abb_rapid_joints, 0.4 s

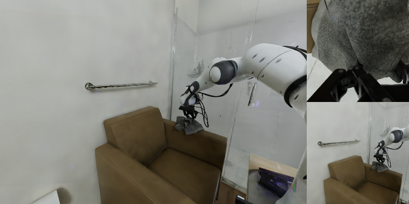R joints -31 57 -12 -75 -2 140 58, 577 -538 15, 0 -28 -96, 100 -5 1, 50. Camera 195 455 399, 64 -74 -21, -75 -66 2
MoveAbsJ [-31.2,57.3,-12.2,-74.9,-2.1,140.3,58.1], vmax, fine, tool0;
g_MoveTo 50.1;

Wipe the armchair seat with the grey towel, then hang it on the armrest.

MoveAbsJ [-31.6,57.3,-11.5,-75.2,-1.4,139.7,57.9], vmax, fine, tool0;
g_MoveTo 88.2;
